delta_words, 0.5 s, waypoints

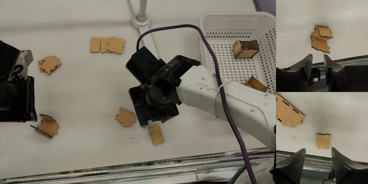R 99 663 179, -7 100 5, 95 5 32, 53. L -220 612 169, 11 97 23, 99 -12 5, 22. Camera 719, 8 93 37, 100 -9 0

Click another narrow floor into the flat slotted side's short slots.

R right 14 down 17 near 12 tipnear 4 cw 1 tipright 4 open 1 L right 10 up 8 away 7 tipaway 13 cw 28 tipleft 1 open 1
